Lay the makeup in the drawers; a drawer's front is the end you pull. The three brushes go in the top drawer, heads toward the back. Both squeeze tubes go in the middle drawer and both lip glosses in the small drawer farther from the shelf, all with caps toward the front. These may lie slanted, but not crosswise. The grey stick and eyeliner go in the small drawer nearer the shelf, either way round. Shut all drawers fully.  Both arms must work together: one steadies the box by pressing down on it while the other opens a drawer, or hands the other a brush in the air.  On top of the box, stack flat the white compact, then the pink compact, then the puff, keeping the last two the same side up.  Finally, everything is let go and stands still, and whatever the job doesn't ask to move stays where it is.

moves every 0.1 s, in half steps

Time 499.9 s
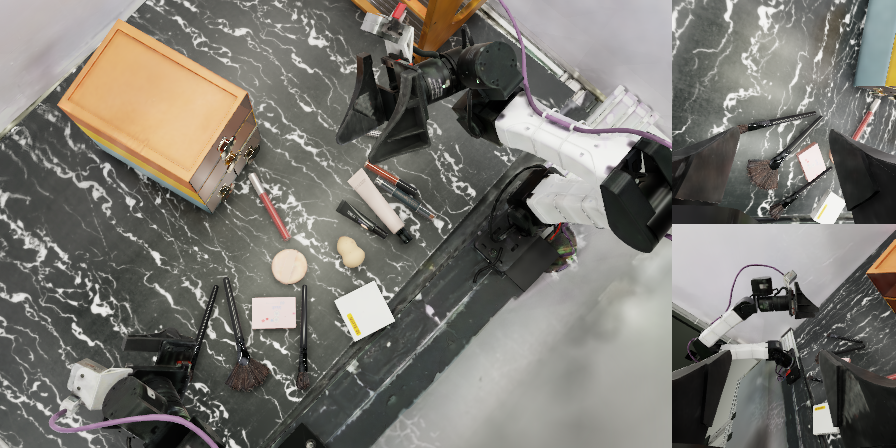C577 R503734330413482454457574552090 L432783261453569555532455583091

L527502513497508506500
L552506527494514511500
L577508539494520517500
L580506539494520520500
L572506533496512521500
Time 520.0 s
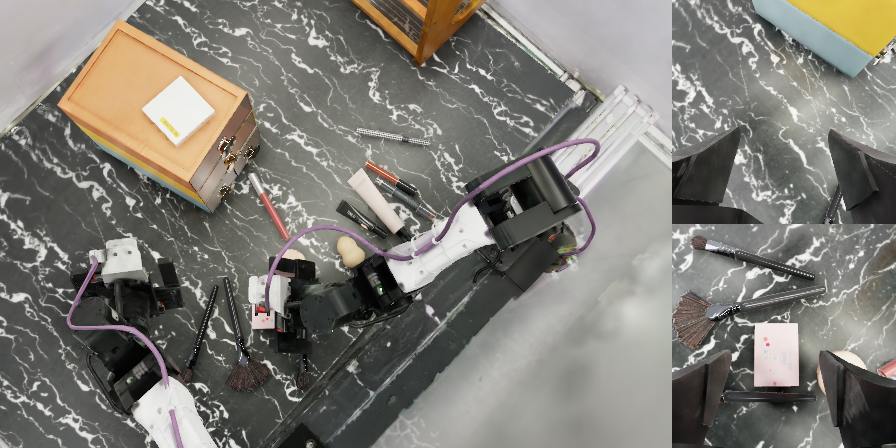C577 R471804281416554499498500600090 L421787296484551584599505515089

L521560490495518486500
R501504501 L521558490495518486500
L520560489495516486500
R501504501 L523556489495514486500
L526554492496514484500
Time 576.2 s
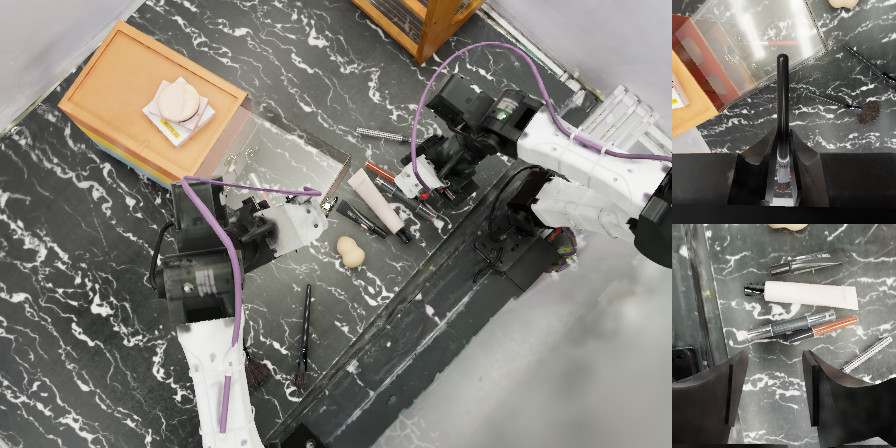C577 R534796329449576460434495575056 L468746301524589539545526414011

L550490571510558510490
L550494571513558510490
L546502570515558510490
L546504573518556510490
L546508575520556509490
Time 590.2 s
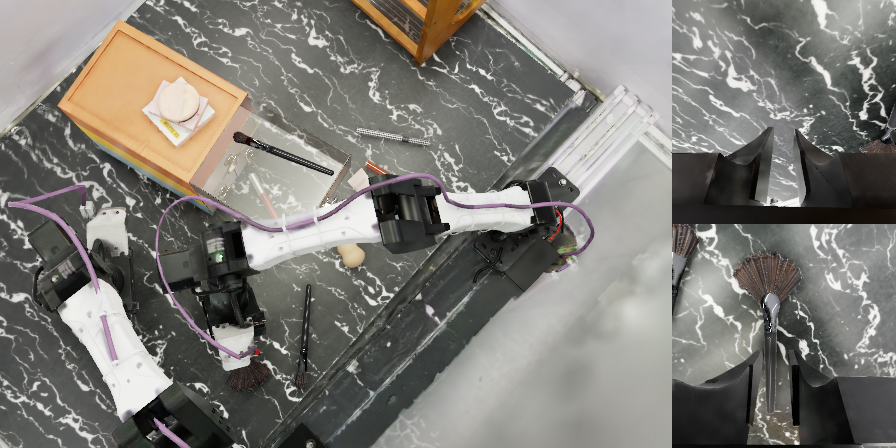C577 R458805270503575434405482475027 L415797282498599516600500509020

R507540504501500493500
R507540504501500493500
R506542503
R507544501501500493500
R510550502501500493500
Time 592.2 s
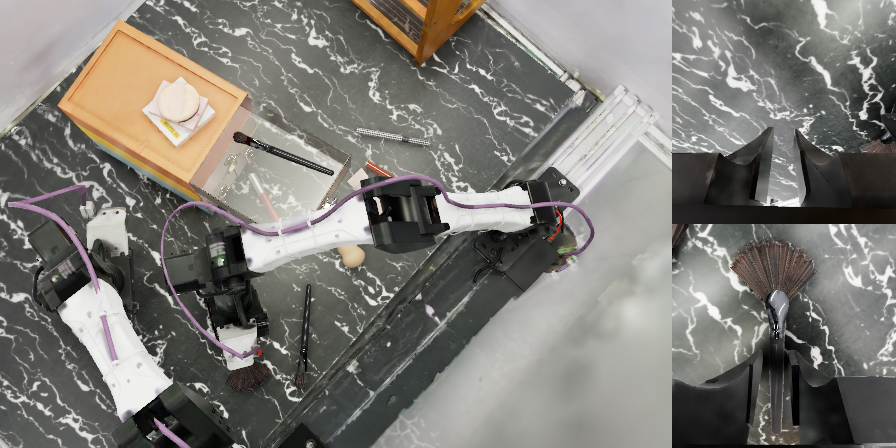C577 R458813271504575434405483475027 L415797282498599515600500510020

hold
hold
hold
R500500500500500500473
R499500501500500500473
R500500500500500500483
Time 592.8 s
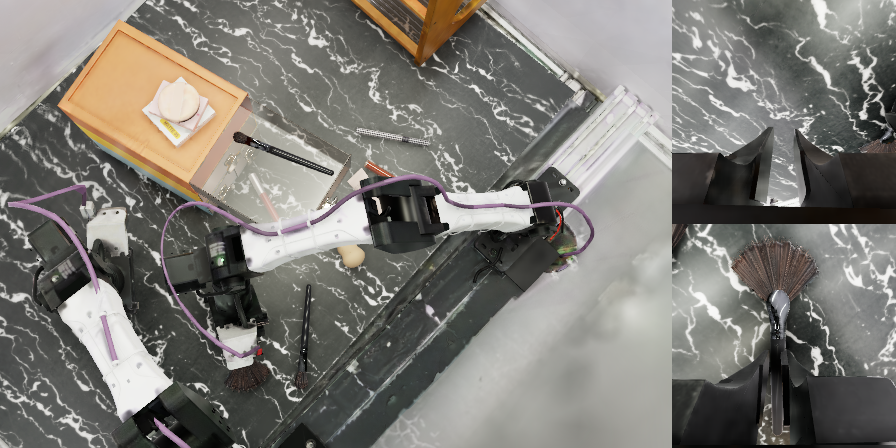C577 R458813271504575434405484475013 L415797282499599515600500509020

R500498500500500500488
R500498500500500500488
R500498500500500500488
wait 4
R501470501
R501440501
R501414501501500499490
R501394501
R508420503
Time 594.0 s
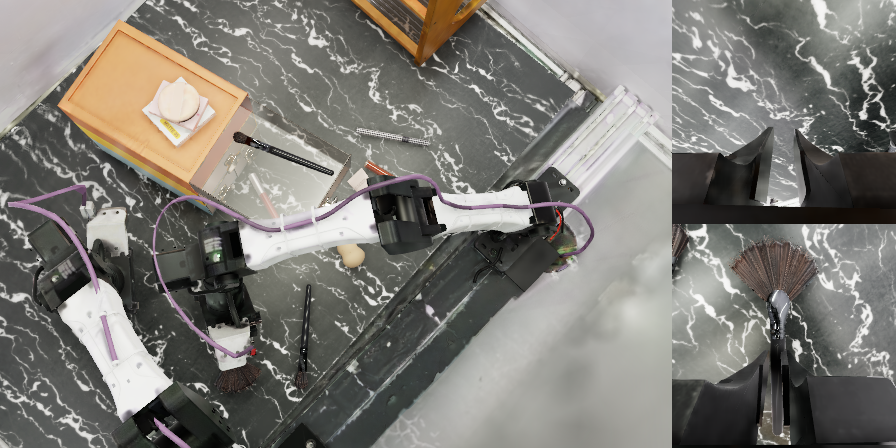C577 R455802270501575434405480475013 L415797282499599516600500509020

R520458506504500493490
R527490507506500489490
R520498506503500492490
R511492506
R507488504
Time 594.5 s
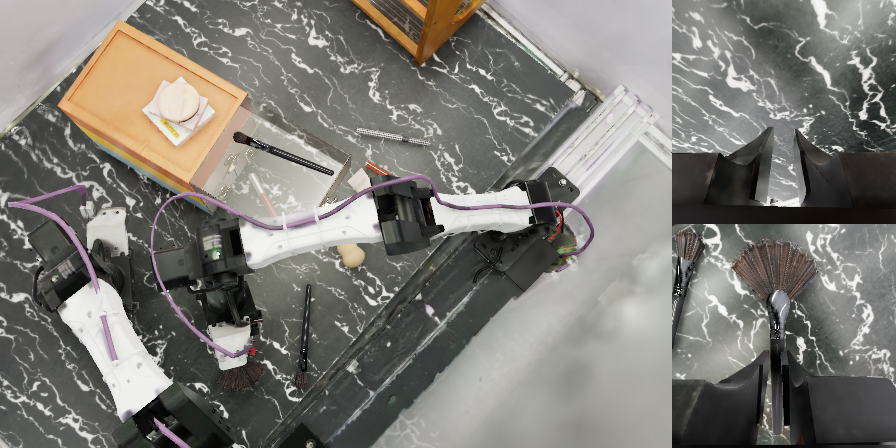C577 R458801271505575434405484475013 L415797282499599516600500509020

R506488503
R503488500
R503488500
R501488501
R499488501
R499488501
R500488500
R499488499
R499488499
R499488499
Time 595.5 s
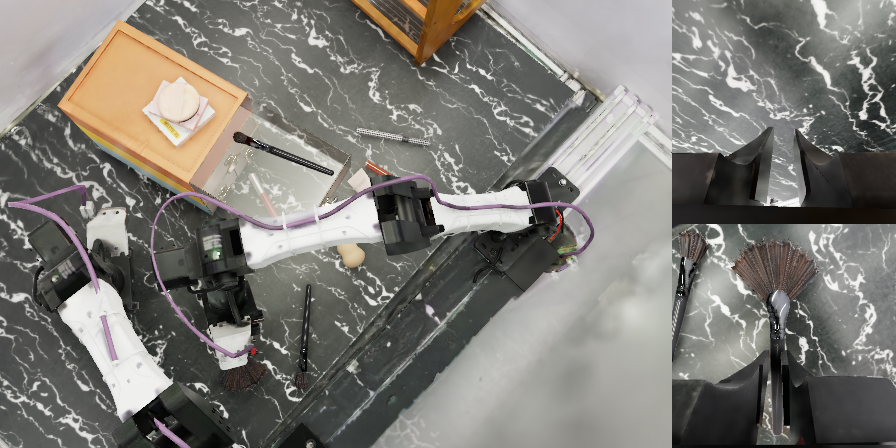C577 R458801271505576435404485475013 L415797282499599516600500509020

R500488500
R500490500
R500496500
hold
R500510500
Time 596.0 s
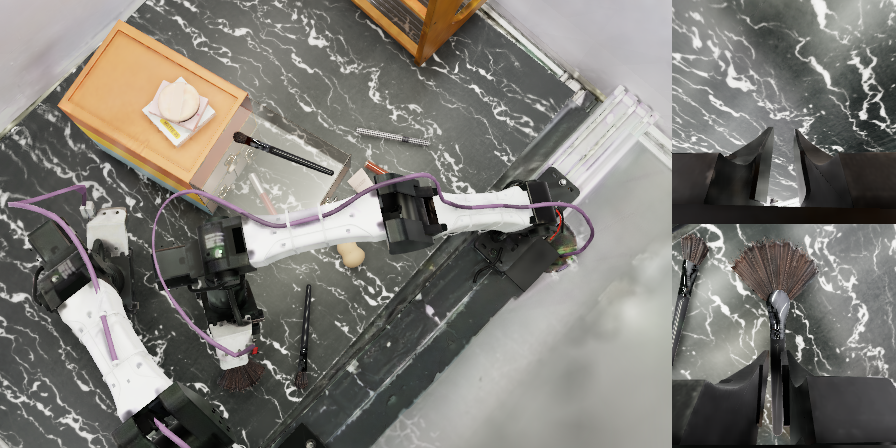C577 R458798271504575434405483475013 L415797282499599516600500509020

R501510501
R500508500
R500508500
R500508500
R500478503503512497490
R499448504506524497490
R499410507507540499490
R500372511508552503490
R506348509507560504490
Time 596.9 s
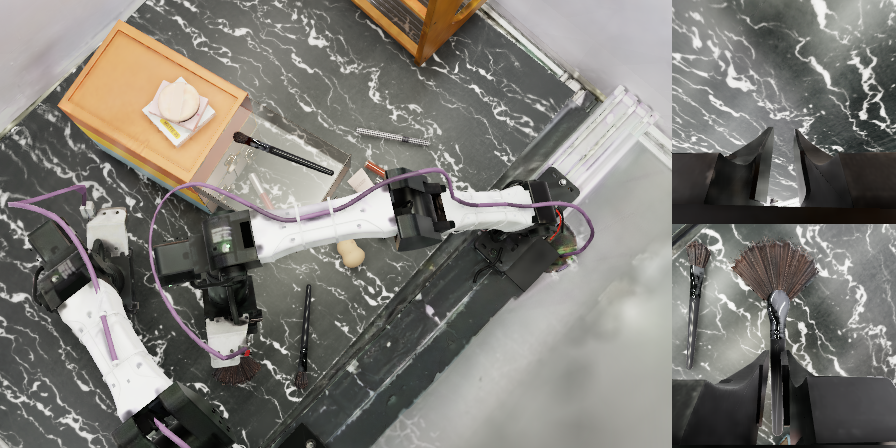C577 R459789274496579438402486489013 L415797282499599516600500509020

R504346504507562507490
R504366501506564506490
R504384501507564504490
R508394509506566503490
R513390516504566504490
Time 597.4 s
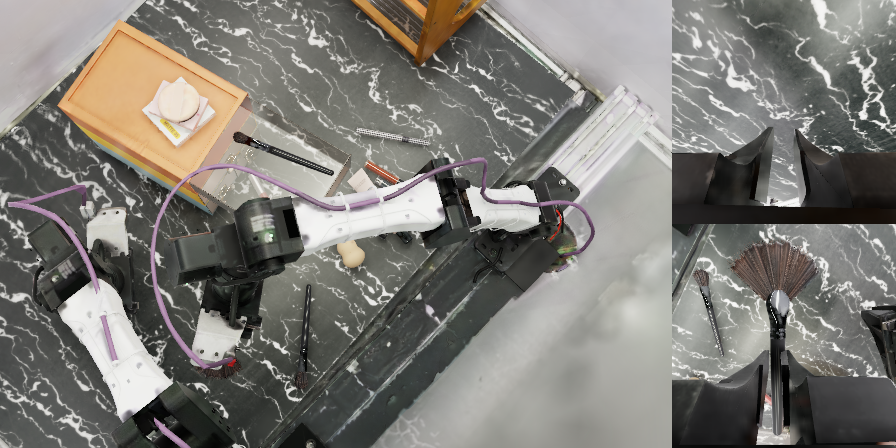C577 R460767276474581448404483522013 L415797282499599516600500509020

R521394527503568506490
R522400534501568507490
R525420546501568507490
R522440551500568506490
R515466555499568504490
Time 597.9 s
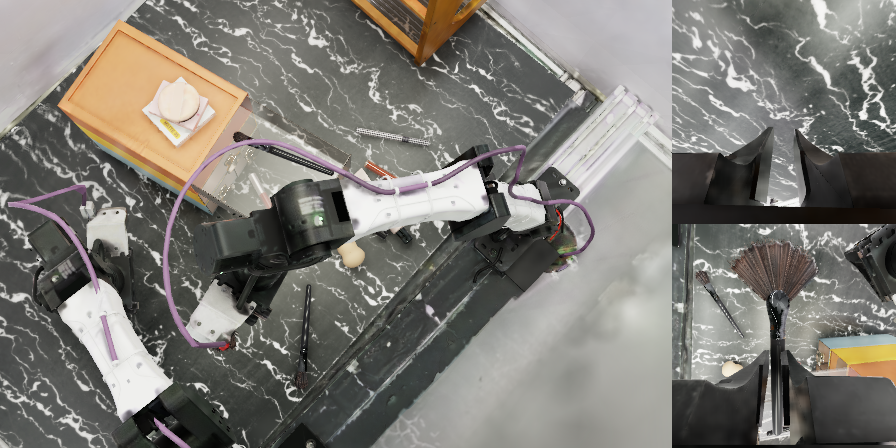C577 R468753284458584464417482553013 L415797282499599516600500509020

R499472557497568511490
R491478559496568516490
R487476563496568518490
R484472566494570523490
R481470569494570523490
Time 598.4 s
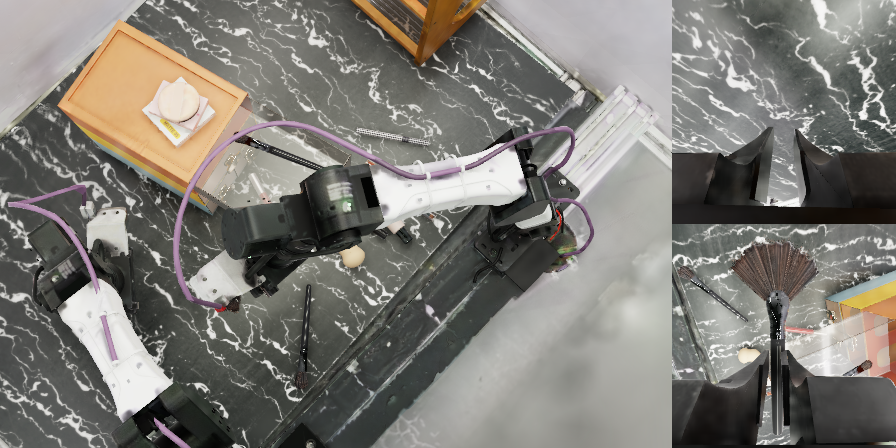C577 R474753295450585482440482578013 L415797282499599516600500509020

R484474566494570523490
R484474563495570524490
R484478561495570524490
R484476561495570527490
R482474559494570528490
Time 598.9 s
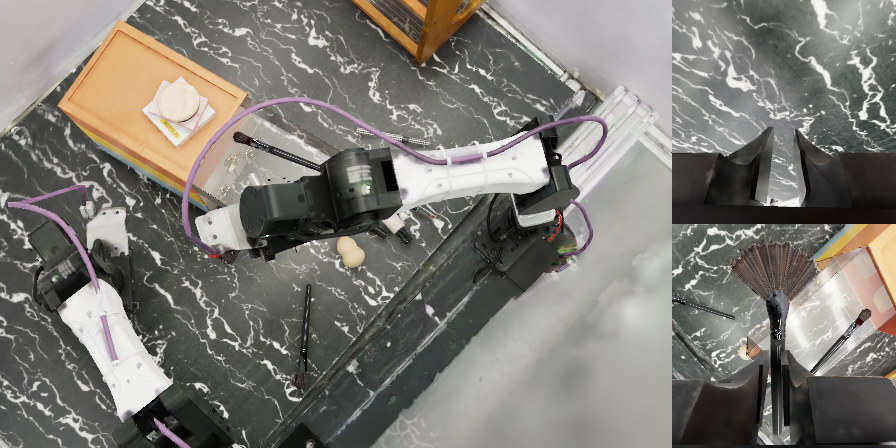C577 R477753306444583502472479594013 L415797282499599516600500509020

R482476559495570527490
R481476558497570528490
R481480561497570528490
R482488562498570527490
R484488563497570525490
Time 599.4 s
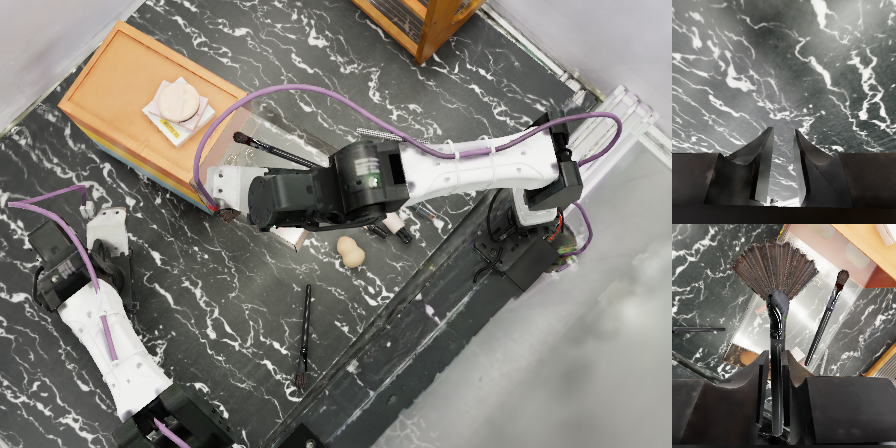C577 R479753315443580521507479598013 L415797282499599516600500509020

R480498556496564516490
R478512552493556504490
R474528539492542489490
R470544527490528476490
R469550517490518470490
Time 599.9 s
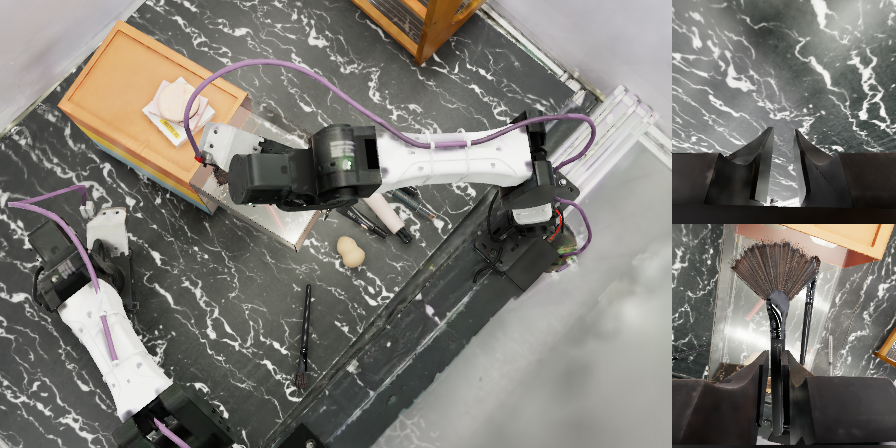C577 R476756324454583531531482593013 L415797282499599516600500509020

R473550512489510469490
R469534514492506480490
R466522517494504489490
R464520518497504497490
R462518518500502503490
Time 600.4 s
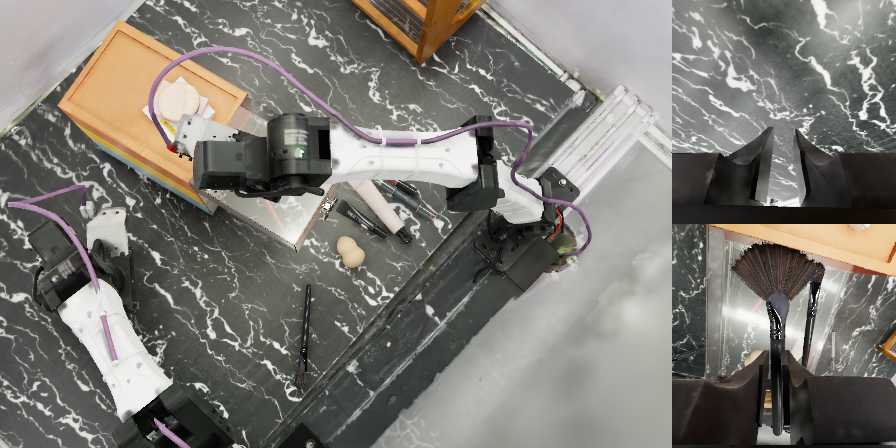C577 R472760327464589529532483593013 L415797282499599516600500509020

R467534512506502511490
R470542507508500520490
R472538503508500520490
R459506504509500535490
R450488501509500541490
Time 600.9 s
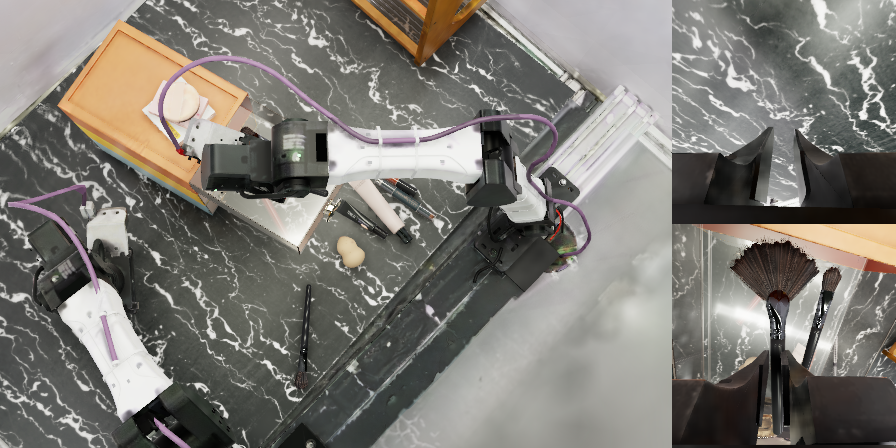C577 R473770328465589529532482593013 L415797282499599516600500509020

R456500501512500538490
R456496501512500535490
R455494499512502533490
R456496501511502531490
R460498500511502528490
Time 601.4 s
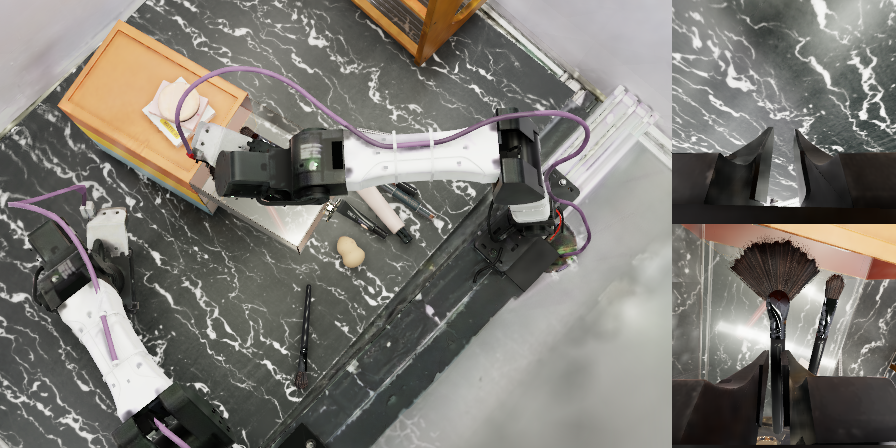C577 R472773329455583532534482592013 L415797282499599516600500509020

R466500500510502527490
R467496498508502523490
R469492497507502518490
R470490498505500514490
R473490498507500513490
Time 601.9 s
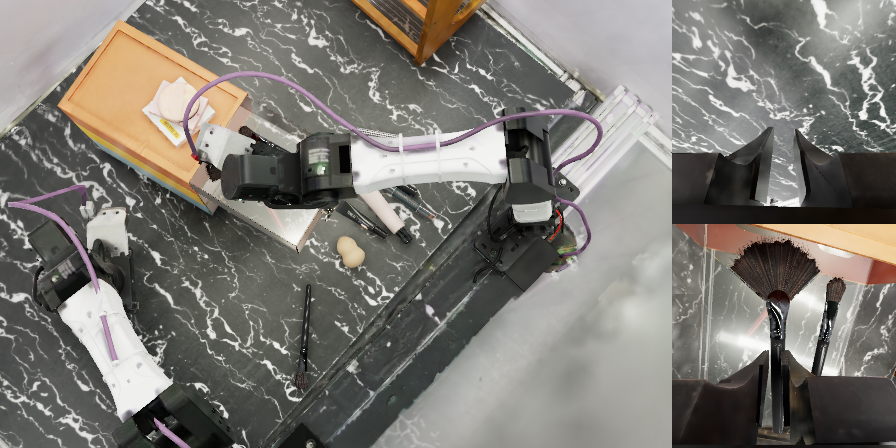C577 R471774329451580534535483592013 L415797282499599516600500509020

R475490497507500513490
R475490497506502511490
R477490497506502511490
R482492501504502510490
R487494504503502506490
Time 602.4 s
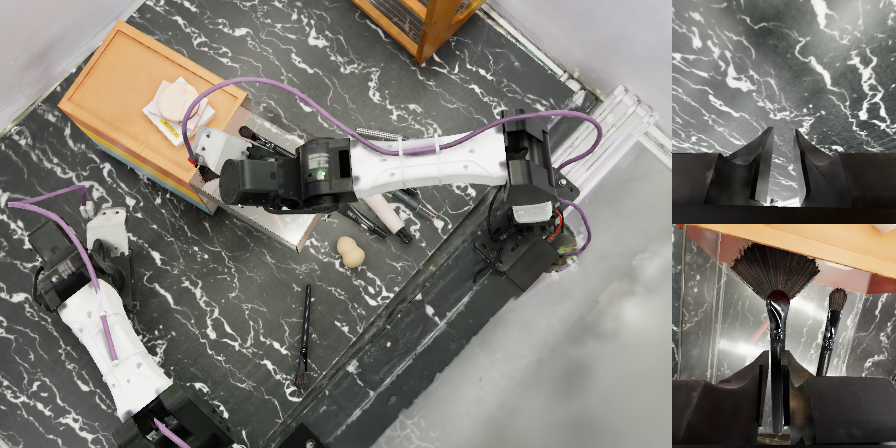C577 R468773328447577535535482592013 L415797282499599516600500509020

R493498504
hold
hold
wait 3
R500502500499500499514
R500502500499500499510
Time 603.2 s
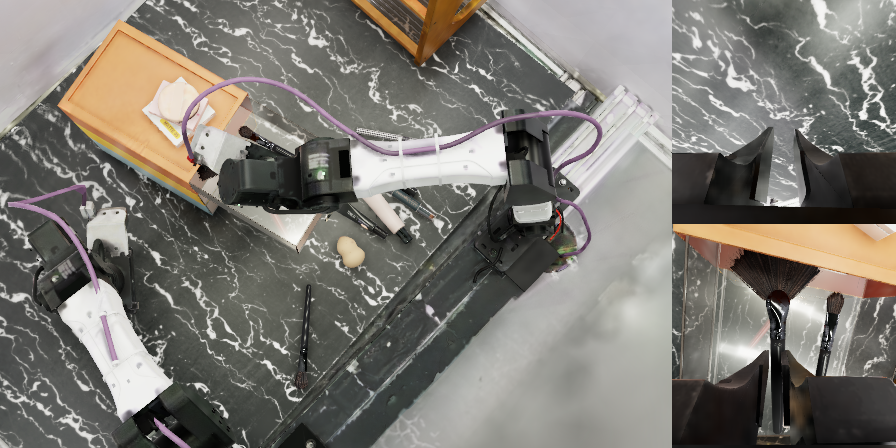C577 R468773329446576536536482592019 L415797282499599516600500509020

R500502500499500499509
hold
R504478499
R510454496
R516430493
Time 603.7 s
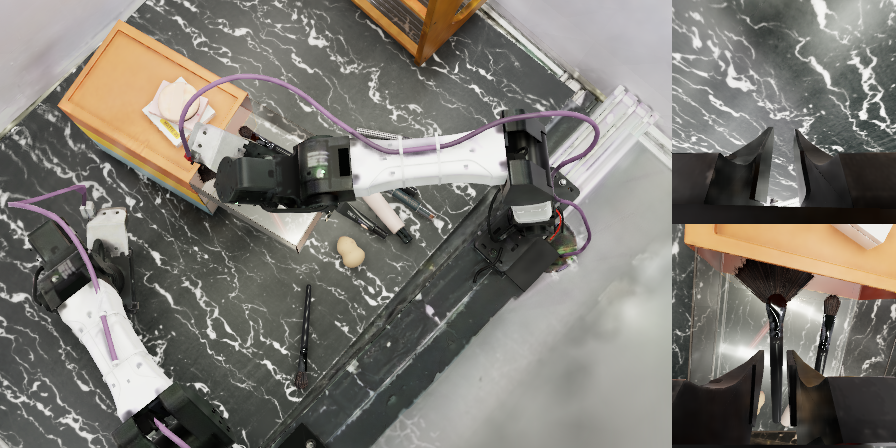C577 R467769329445576536536483592023 L415797282499599516600500509020

R521422490
R533428488499498493500
R541438482500494489500
R561458468497482483500
R577468456497470480500
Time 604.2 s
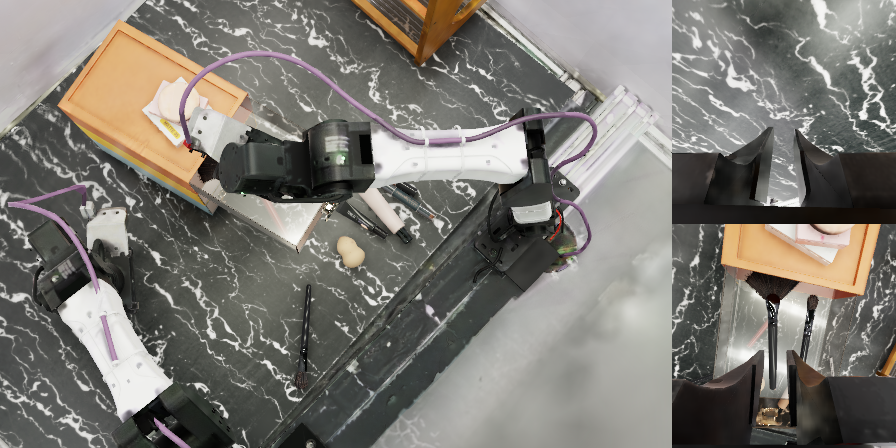C577 R469754327444575535534483592023 L415797282499599516600500509020

R568486461497472480500
R578478451495462483500
R585474444492454486500
R574480453492460489500
R580492444492454486500
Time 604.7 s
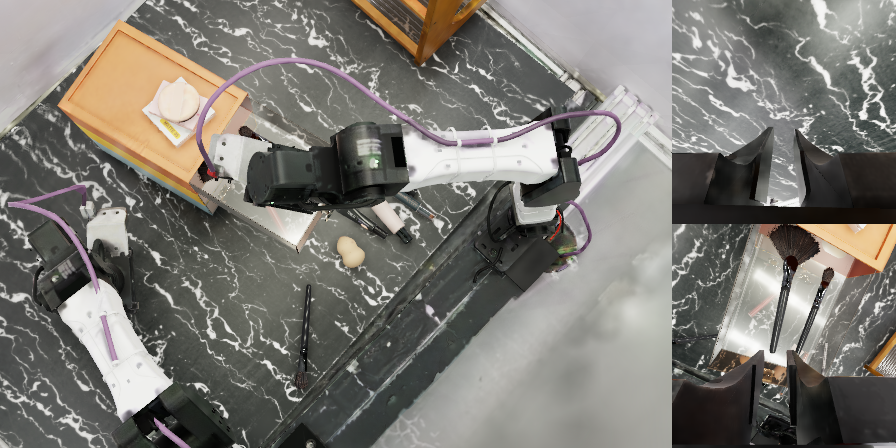C577 R480750320444580523515483597023 L415797282499599516600500509020

R578506440493450484500
R583520430493442479500
R583520425493436479500
R573522429493434482500
R567530431493434484500
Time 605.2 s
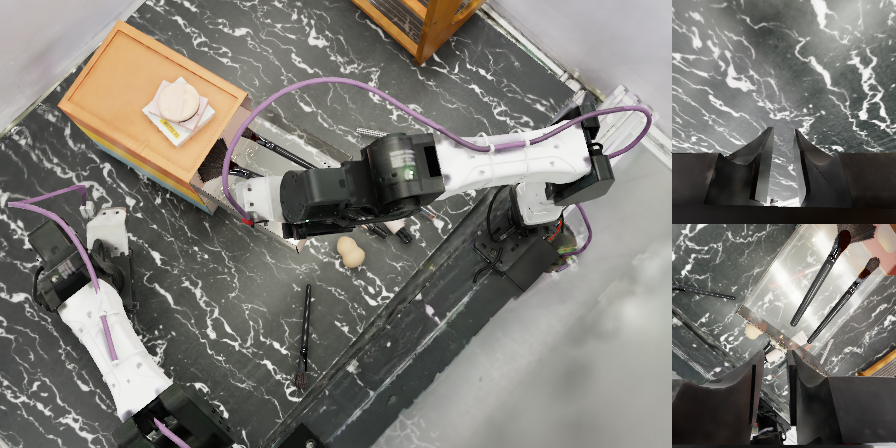C577 R491752310448585504483484597023 L415797282499599516600500509020

R556542434493432484500
R543546435493432487500
R525548434492432491500
R512550432489432494500
R504554426487430498500
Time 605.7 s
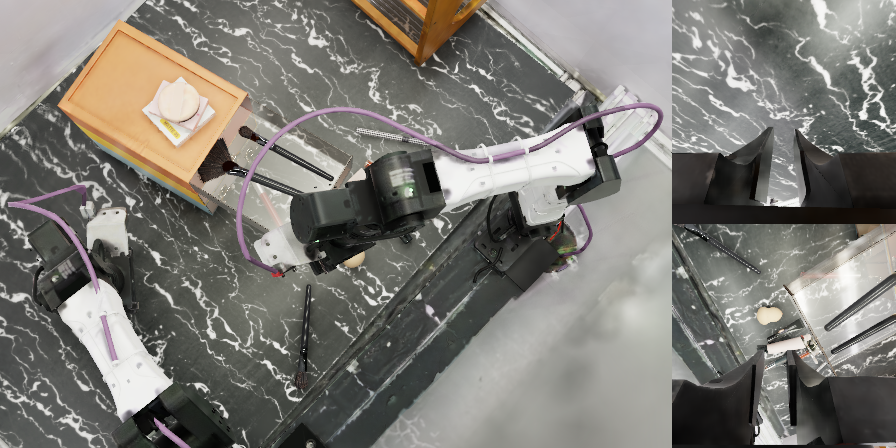C577 R497761302458590487449489585023 L415797282499599516600500509020

R499556422487430498500
R494564416487430498500
R491570414486430497500
R487580412487430496500
R485584414486432494500
